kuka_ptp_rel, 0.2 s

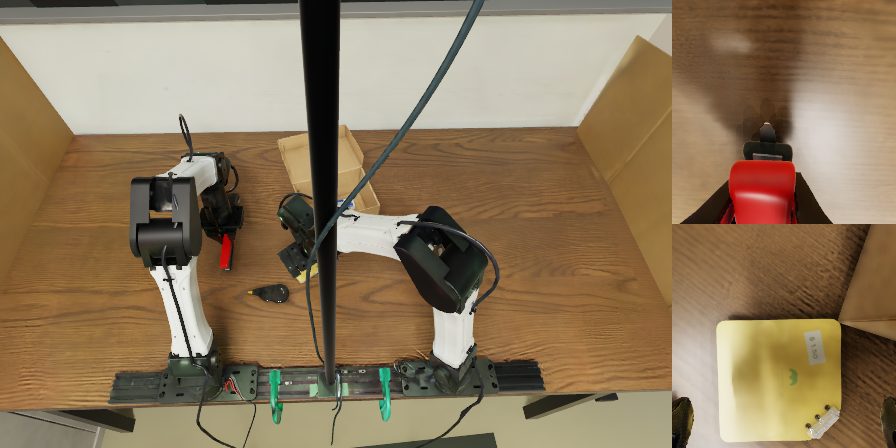R joints 49 106 67 -29 5 11, 287 52 58, 32 23 -92, 59 -81 1, 89. L joints 0 119 83 -63 1 0, 346 254 31, -14 -1 -99, 1 -100 1, 22. Camera -190 -2 907, 55 -2 -83, -2 -100 1

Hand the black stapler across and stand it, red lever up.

R: PTP_REL {A1 -0.02, A2 0.14, A3 0.02, A4 0.14, A5 0.22, A6 -0.02}
R: GRIP(90.6)
L: PTP_REL {A1 -0.02, A2 -0.28, A3 -0.42, A4 0.59, A5 0.02, A6 -0.02}
L: GRIP(16.8)
